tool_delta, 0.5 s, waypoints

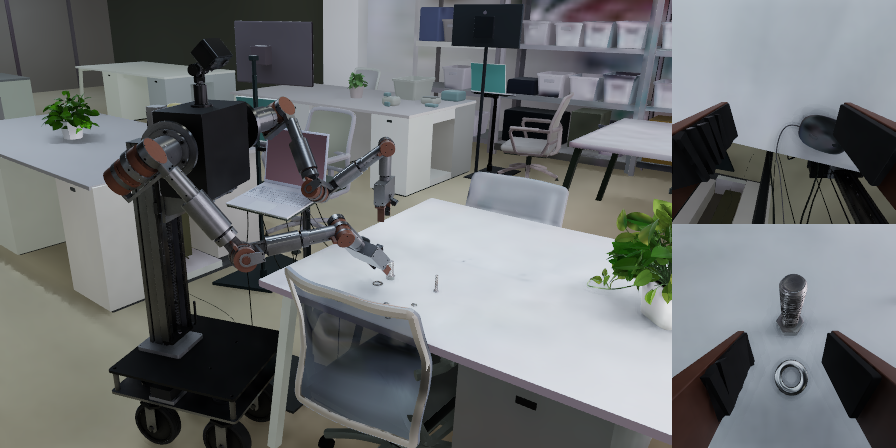R 150 819 1820, 52 73 45, 65 0 -76, 52. L 188 765 2195, 0 100 -1, -35 0 -94, 72. Camera 875, 0 34 94, 100 0 0

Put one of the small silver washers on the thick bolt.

R467506517499500500499 L502499498500500500499
